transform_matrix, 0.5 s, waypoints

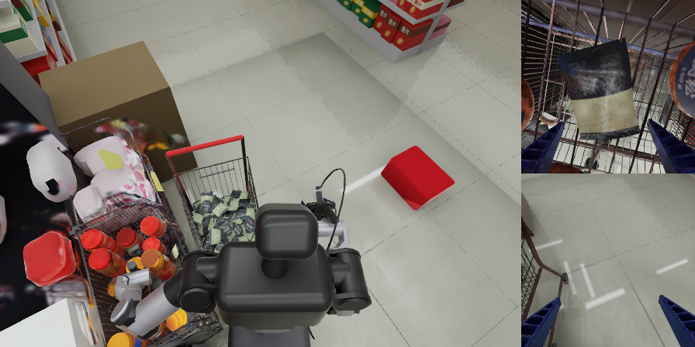R 434 -231 211, 79 10 -60, 13 -99 1, 103. L 1 575 21, -20 16 -97, 73 69 -4, 89. Camera -167 39 1485, 51 -1 -86, -1 -100 0
right matrix: 0.597 0.128 0.792 0.434 0.086 -0.992 0.096 -0.231 0.798 0.010 -0.603 0.211; gripper: 0.103
left matrix: -0.658 0.725 -0.203 0.001 0.708 0.688 0.162 0.575 0.257 -0.038 -0.966 0.021; gripper: 0.089

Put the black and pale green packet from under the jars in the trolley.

left matrix: -0.658 0.725 -0.204 0.001 0.708 0.688 0.160 0.576 0.257 -0.039 -0.966 0.014
